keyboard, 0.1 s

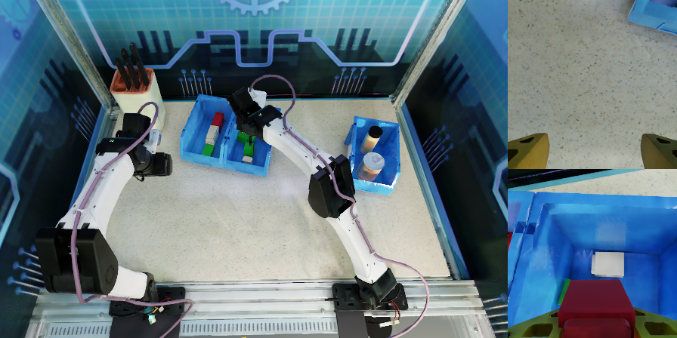R -2 780 649, -1 73 68, 99 10 -9, 31. L -283 755 452, -4 92 38, 100 2 5, 54. Camera 918, 0 86 51, 100 -1 0

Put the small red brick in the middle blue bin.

R> x31
